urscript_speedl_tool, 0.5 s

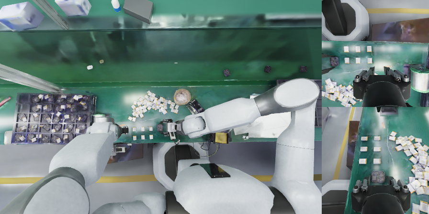R -2 915 -25, -50 87 -3, -6 0 100, 50. L -200 827 -35, 0 100 0, -100 0 -6, 28. Camera 931, 0 99 11, 100 0 0

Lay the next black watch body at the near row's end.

speedl(in_tool([0.031, 0.008, -0.084, 0.00, 0.01, 0.01]), a=5) # right
rq_move(94) # right
speedl(in_tool([0.000, 0.000, 0.000, 0.00, 0.00, 0.00]), a=5) # left
rq_move(174) # left
